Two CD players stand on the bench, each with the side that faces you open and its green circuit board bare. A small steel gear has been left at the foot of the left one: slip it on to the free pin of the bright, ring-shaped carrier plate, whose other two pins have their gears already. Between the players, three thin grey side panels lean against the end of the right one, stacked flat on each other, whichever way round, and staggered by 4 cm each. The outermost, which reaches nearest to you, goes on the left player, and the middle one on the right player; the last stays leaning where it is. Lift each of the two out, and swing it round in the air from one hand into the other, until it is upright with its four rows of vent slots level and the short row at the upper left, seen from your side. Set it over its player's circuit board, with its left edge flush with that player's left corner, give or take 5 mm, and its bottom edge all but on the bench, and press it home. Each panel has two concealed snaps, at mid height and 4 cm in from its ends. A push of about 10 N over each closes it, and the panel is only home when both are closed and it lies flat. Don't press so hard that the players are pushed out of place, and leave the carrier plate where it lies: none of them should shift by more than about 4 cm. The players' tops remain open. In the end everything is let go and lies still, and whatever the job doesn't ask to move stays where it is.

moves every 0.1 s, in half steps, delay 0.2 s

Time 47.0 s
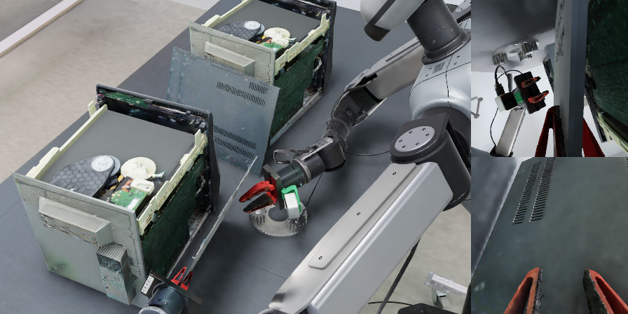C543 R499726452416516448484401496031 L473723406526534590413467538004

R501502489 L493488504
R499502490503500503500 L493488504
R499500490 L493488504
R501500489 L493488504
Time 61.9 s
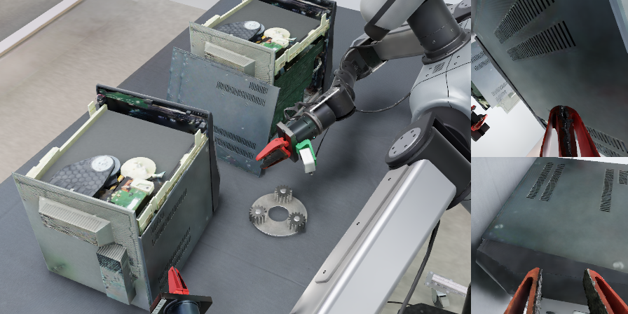C543 R509715475422529445481405476031 L465725409471501596417450476000

R518492536508500498500 L490498507
R516494537508502498500 L490498507
R516494537507502496500 L490498507
R517494534509500495500 L492498509
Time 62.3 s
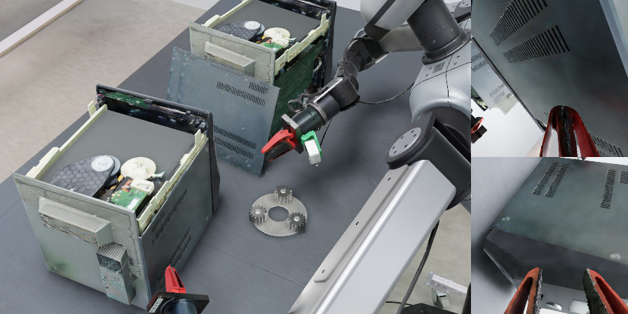C543 R512713479423533445480406472031 L463725409471501596417450475000

R518492536510500497500 L492500509
R515492535508502498500 L492498509
R515492535507502496500 L492498507
R515490535509500495500 L492498507
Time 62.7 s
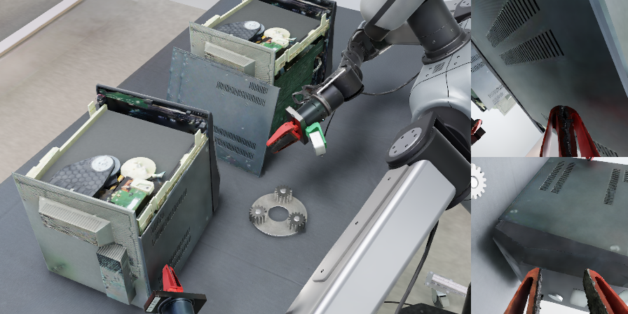C543 R515711484424537446478408468031 L462725410471501596417450475000

R516488537509500495500 L492498507501500502500
R514488538509502495500 L492498509
R513490536509502495500 L492498509
R515488533511500494500 L492498507
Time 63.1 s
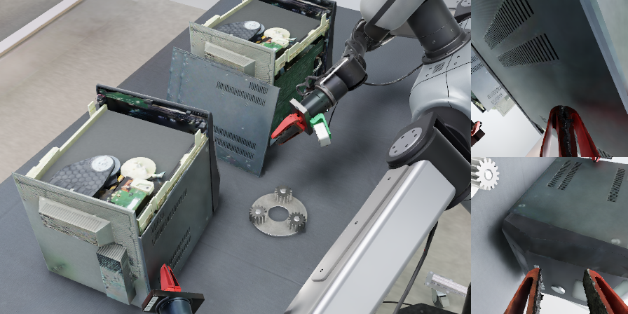C543 R518709488426542447475410464031 L461725410471501596417450475000

R515486535511500494500 L492496507
R513486534509500495500 L492496507
R512486536511502494500 L492496507
R512486536511502494500 L494498506
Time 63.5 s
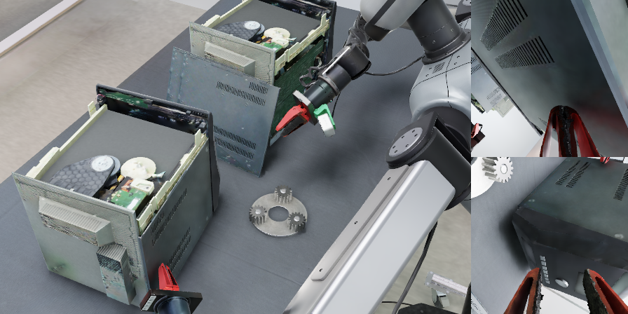C543 R521707493428548449472413459031 L460724410471501596417450475000

R513482534511500494500 L494498506502500499500
R513484534512502492500 L494496506
R511482534512502492500 L494496506
R508480533513500494500 L492496507
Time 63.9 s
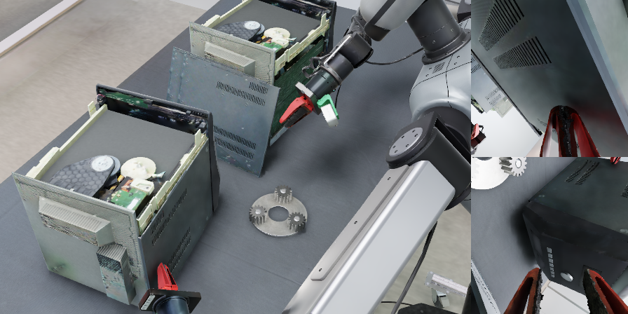C543 R523705498431554452468418453031 L459724411471501596417450475000

R506480534515500493500 L490496507
R508480533512502492500 L490496507501498502500
R508478531512502492500 L488494508
R506478534514500491500 L488494508
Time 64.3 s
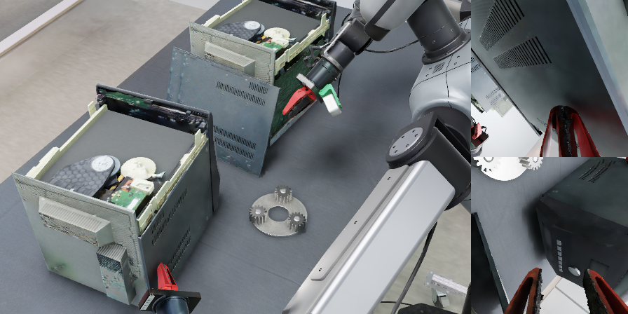C543 R525702503435562456463424447031 L459724411471501596417450475000

R506478532516500491500 L485494507
R503478530515502493500 L485496507
R501476531515502493500 L489496506
R501478529516500491500 L491494505
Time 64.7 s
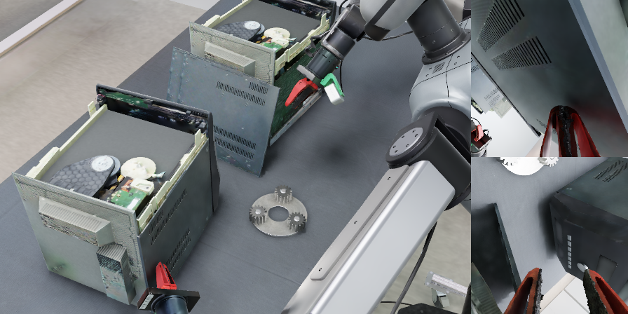C543 R527699507440570462458432440031 L459724411471501596417450475000

R497476530516500491500 L491494505
R496478528516500491500 L491494505
R495484516509500495500 L491494505
R493486513509500495500 L489494506
